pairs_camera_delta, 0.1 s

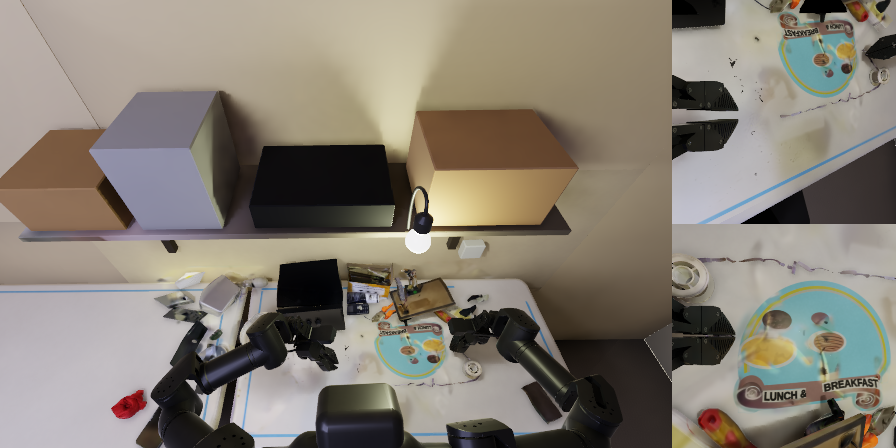R 441 459 1221, -23 65 72, -5 -75 66, 1. L -10 474 1111, 50 65 57, -22 73 -65, 11. Camera 1256, -1 -67 -75

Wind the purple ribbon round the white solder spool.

R: position x=-21 y=+17 z=-14 rotation rx=+0.0 ry=+0.5 rz=+0.2 grip=-1 | L: position x=+0 y=+0 z=+0 grip=+1
